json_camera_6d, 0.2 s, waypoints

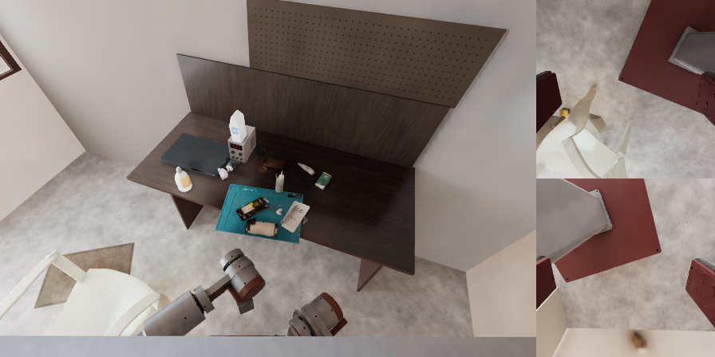R 66 520 768, -1 65 76, 34 -71 61, 84. L -91 388 859, -1 63 78, 38 72 -58, 84. Base. Camera 981, 1 -64 -76
{"right": {"position": [0.066, 0.520, 0.768], "rotation": [-0.939, -0.270, 0.215, 0.344, -0.711, 0.613], "gripper": 0.084}, "left": {"position": [-0.091, 0.388, 0.859], "rotation": [0.924, -0.292, 0.246, 0.382, 0.719, -0.581], "gripper": 0.084}, "base": [0.000, 0.000, 0.000]}

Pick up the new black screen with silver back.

{"right": {"position": [0.066, 0.520, 0.768], "rotation": [-0.939, -0.271, 0.212, 0.344, -0.710, 0.614], "gripper": 0.084}, "left": {"position": [-0.091, 0.388, 0.859], "rotation": [0.924, -0.292, 0.246, 0.382, 0.719, -0.581], "gripper": 0.084}, "base": [0.010, 0.000, 0.004]}
